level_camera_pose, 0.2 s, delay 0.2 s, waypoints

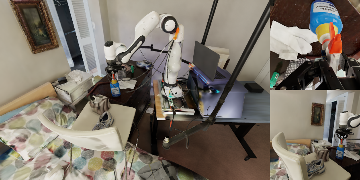R -210 653 1076, -5 96 29, -96 3 -27, 23. Camera 902, 0 62 79, 100 0 0
R447663519495596529404503473023

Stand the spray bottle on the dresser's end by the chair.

R446664519493595530403501474000
